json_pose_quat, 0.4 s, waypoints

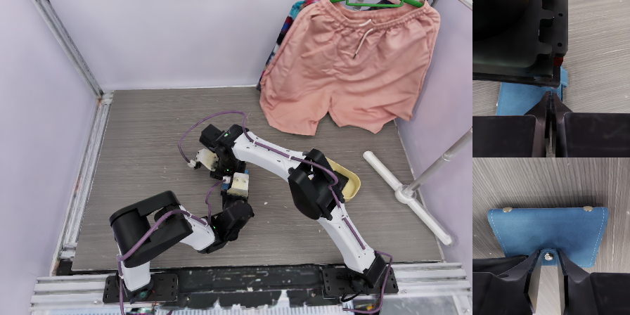R 313 26 29, 3 10 -99, 97 -26 0, 20. L 278 19 33, 92 -21 -33, -21 -98 1, 0. Camera -94 29 904, 49 0 -87, -3 -100 -1
{"right": {"position": [0.313, 0.026, 0.029], "rotation": [0.031, -0.792, -0.608, -0.042], "gripper": 0.020}, "left": {"position": [0.278, 0.019, 0.033], "rotation": [0.068, 0.811, -0.084, 0.575], "gripper": 0.000}}

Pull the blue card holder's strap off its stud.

{"right": {"position": [0.311, 0.023, 0.042], "rotation": [0.091, -0.784, -0.603, -0.117], "gripper": 0.000}, "left": {"position": [0.275, 0.021, 0.025], "rotation": [0.063, 0.817, -0.099, 0.564]}}
